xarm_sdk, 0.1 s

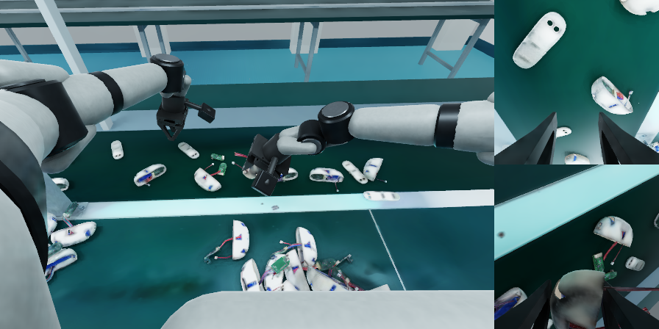R 493 46 97, 18 51 -84, 19 82 54, 41. L 622 271 122, 1 23 -97, -100 -1 -1, 35. Base. Camera 65 57 555, 70 0 -71, 0 -100 0
right.set_servo_cartesian([492.7, 45.8, 96.9, 147.3, 2.6, 165.1])
right.set_gripper_position(391)
left.set_servo_cartesian([621.6, 270.9, 121.6, -179.2, 13.5, -89.3])
left.set_gripper_position(333)
base.move(0.0, 0.0, 0.0)

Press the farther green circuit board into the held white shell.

right.set_servo_cartesian([481.8, 45.4, 99.1, 143.0, 2.4, 167.4])
right.set_gripper_position(0)
left.set_servo_cartesian([627.4, 244.4, 118.7, -179.1, 13.7, -89.3])
left.set_gripper_position(337)
